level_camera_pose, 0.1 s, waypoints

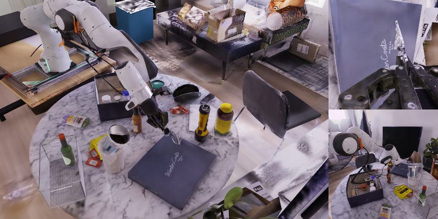R 12 835 828, 54 75 -38, 63 -66 -40, 6. Camera 972, 0 65 76, 100 0 0
R503709457554575462563434460006

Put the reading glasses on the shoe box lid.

R504717455556573461560432458002
